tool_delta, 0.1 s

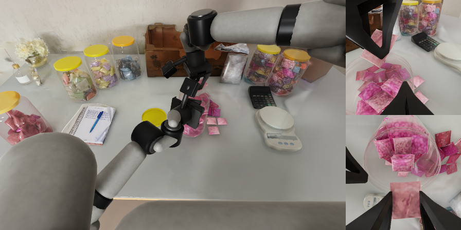R 87 353 488, 18 98 5, -23 -1 97, 33. L 89 387 426, 61 23 76, 78 0 -63, 0. Base. Camera 586, 0 72 69, 100 0 0

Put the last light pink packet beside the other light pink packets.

R491488502502505502497 L489501500500497499500 B500500500
